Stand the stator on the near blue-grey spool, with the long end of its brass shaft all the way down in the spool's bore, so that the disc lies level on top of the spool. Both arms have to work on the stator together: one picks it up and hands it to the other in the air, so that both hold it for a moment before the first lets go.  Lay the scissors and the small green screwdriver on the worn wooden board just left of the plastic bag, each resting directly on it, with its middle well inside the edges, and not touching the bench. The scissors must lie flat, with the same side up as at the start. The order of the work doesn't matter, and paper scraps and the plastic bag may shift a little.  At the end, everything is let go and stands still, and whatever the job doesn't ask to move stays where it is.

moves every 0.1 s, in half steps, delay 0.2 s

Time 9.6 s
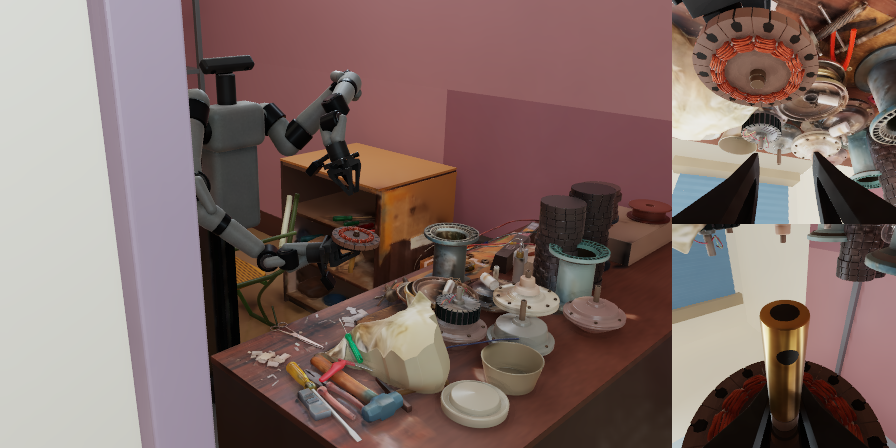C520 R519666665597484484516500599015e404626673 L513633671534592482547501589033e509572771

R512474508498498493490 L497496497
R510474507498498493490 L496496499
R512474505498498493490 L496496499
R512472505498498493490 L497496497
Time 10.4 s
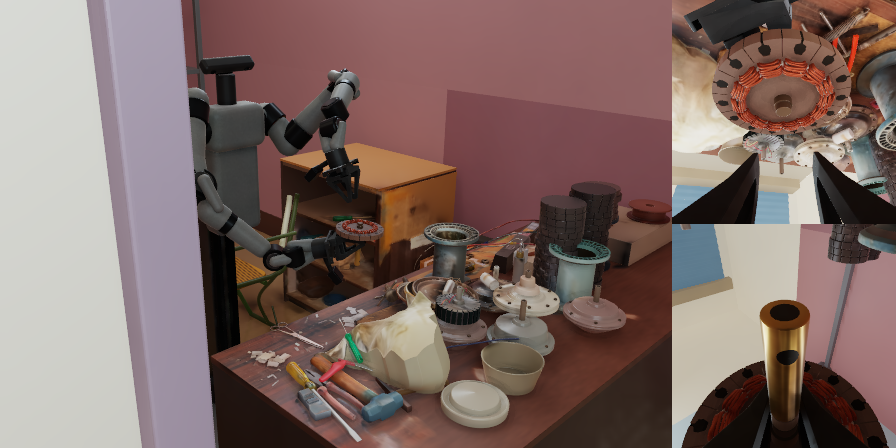C520 R521663667597480487514501599015e408626674 L513634670534593483547499588033e508571766

R503494500
R501496499
hold
hold
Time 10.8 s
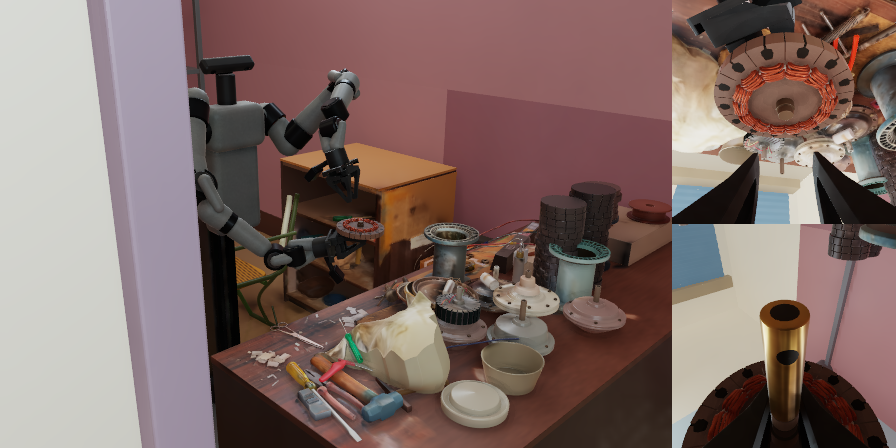C520 R522662667597479487514501599015e408626674 L513634670534593483547499588033e508572766

L512524495499500504500
L525548490498500509500
L529566494499500510500
L525576499502500507500
L513558498
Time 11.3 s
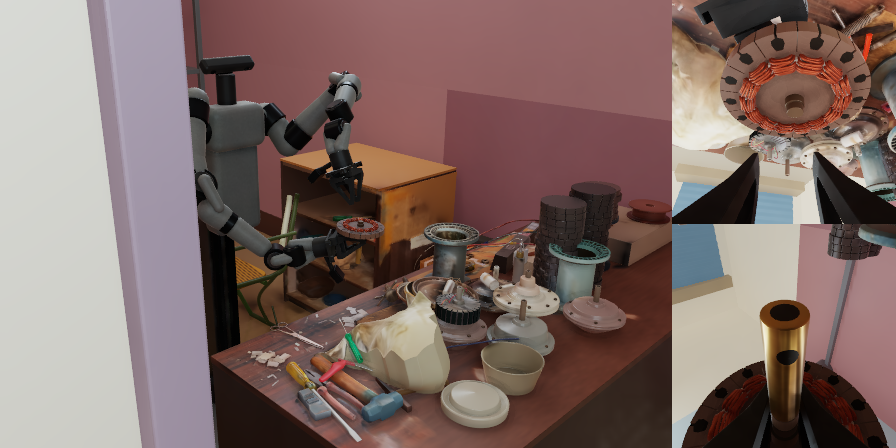C520 R522662667597479487514501599015e408626674 L516639667529594480547504588033e509574765

L508546500e498502485
L504536501e496496486
L503530503
L499516501
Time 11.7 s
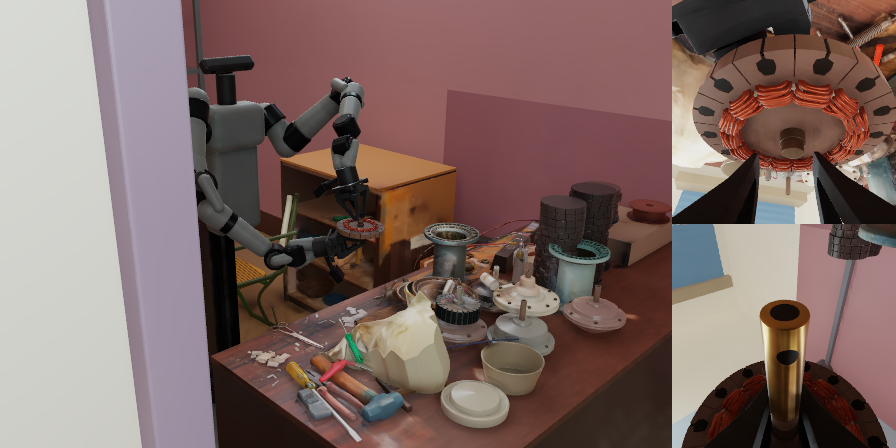C520 R522662667597479487514501599015e408626674 L518649667527594480547505588033e509577763

L500512503
L500508503501500499467
L500508503501500499467
L500508503501500499482
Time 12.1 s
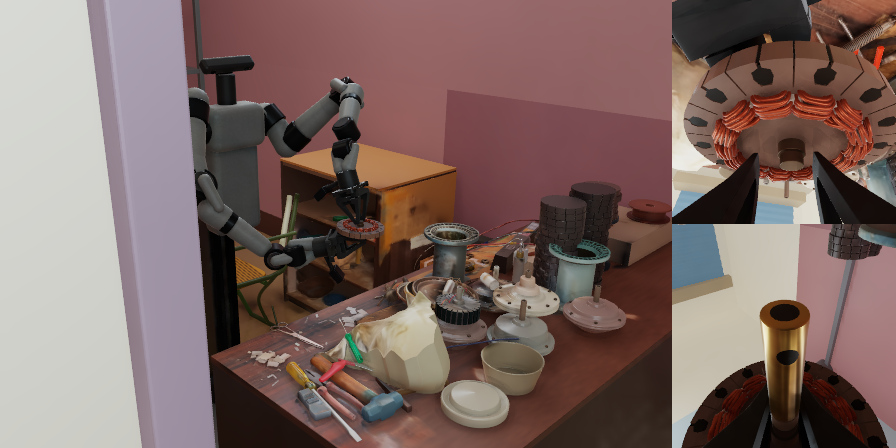C520 R522662667597479486514500599015e408626674 L518649667527594480547505588017e509577763

L500508503501500499486
L500508503501500499486
L500508503503500500486
L499508501
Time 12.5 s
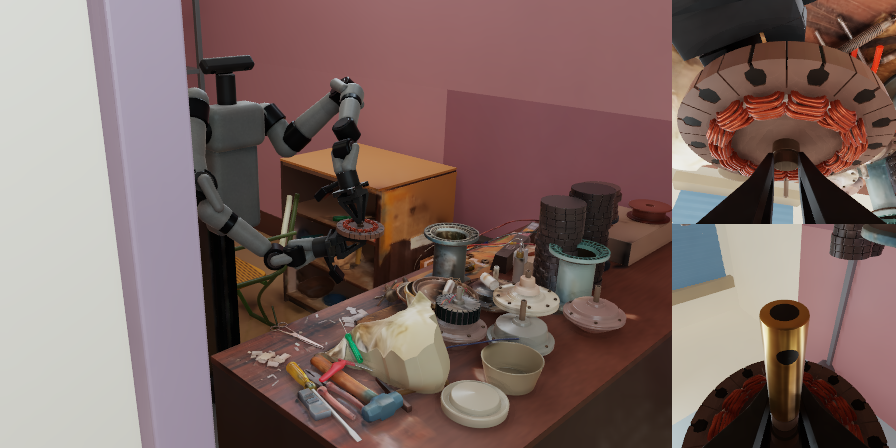C520 R522662666597479486514500599015e408626674 L518649667528594480547505588015e509577763

L499506501
L499506501
L499506501
L499506501
L499506501
L499506501
L499506501
R500504503 L499502501
R500508503 L497498503
R500510503 L499498501
R500512503e523490507 L500496503
R490522505501500501526e523490507 L499488504
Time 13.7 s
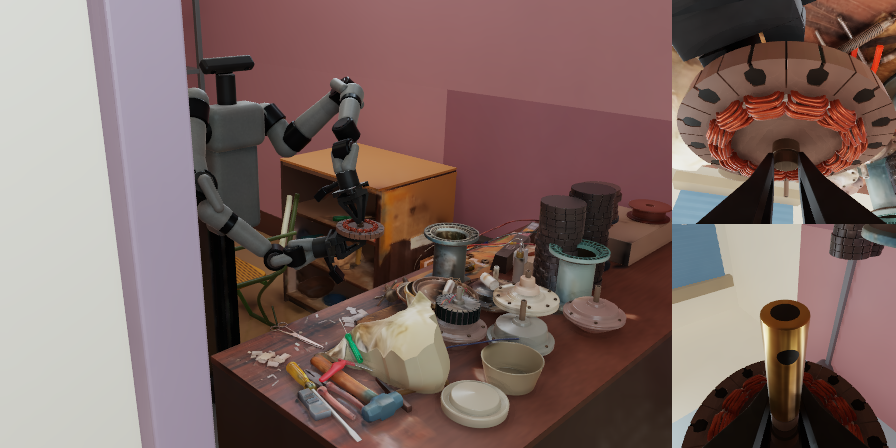C520 R522662666597478487514501599015e409625675 L518649667528594480548504588015e509577763

R483528504501502501526 L500476503
R473538500507504504522 L507464501
R461554487513508509505 L511456499
R428562481539514511500e461498489 L526450504494498497490
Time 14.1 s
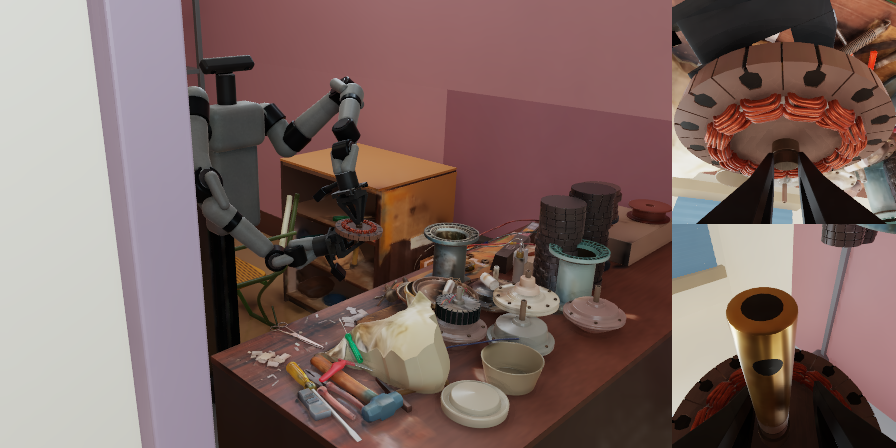C520 R521660670596473490511500599039e410624675 L517650668527595483548502587015e509576763

R398568473559518512500e435496482 L541444508493496496490
R413566471567518515500 L568430520493494493490
R439556467572520513500 L584416526493494493490
R450554472574520513500 L597404530491494492490
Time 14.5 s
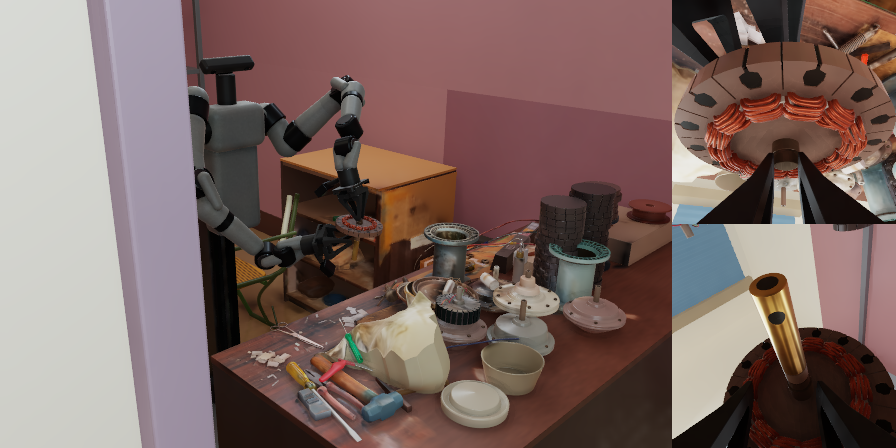C520 R510660668594478474518466592040e403623673 L520648672525596485549501587015e510575766

R449560482576516514500 L601400531490494491490
R445564475576516514500 L598410537490494491490
R445564475577516513500 L599420540491496492490
R446562479580514513500 L603432544491496492490
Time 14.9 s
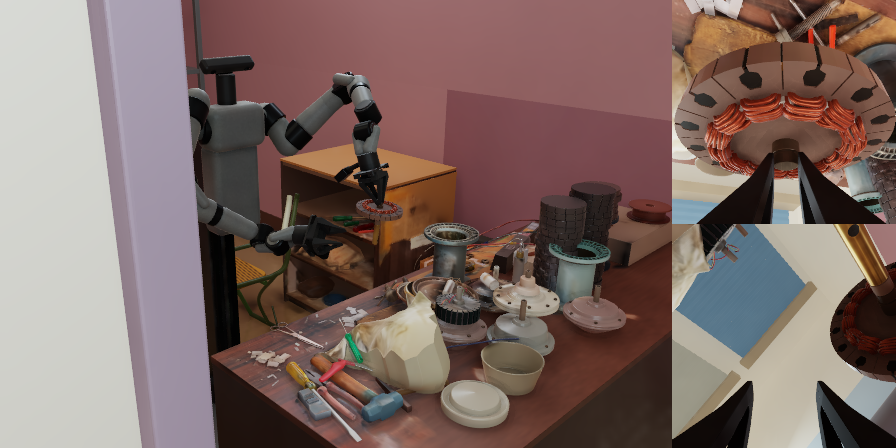C520 R504658661589497454526421556040e391623670 L538637682527595484548501588015e512574774

R450562484580512513500 L604438545491494492490
R449562482577512513500 L602446542488494492490
R452564484579512511500e437514508 L599452543488496492490
R454564483572520500487e449538518 L599464543490496493490
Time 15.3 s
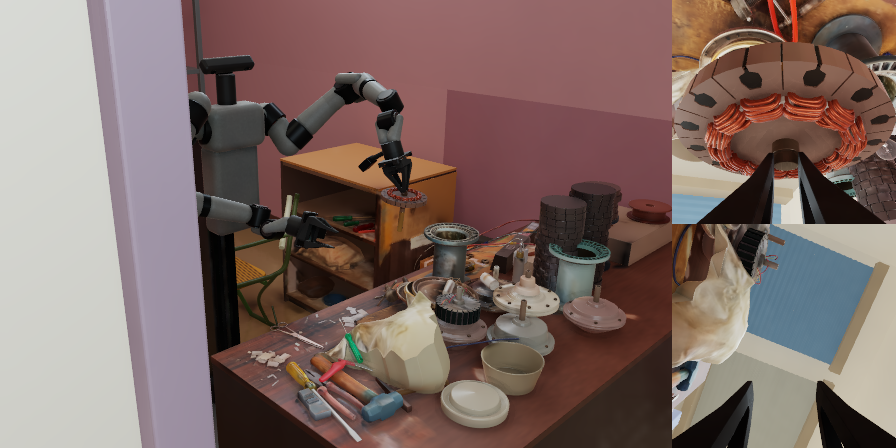C520 R500658655585521451527404507040e381624670 L556633692530594484547500588015e513576779

R453568487565530491487 L599474545491494492490
R457574491560538484493 L596478546492494491490
R463568488557544478500 L592476544491496492490
R472558489555544474500 L581472535493496493490
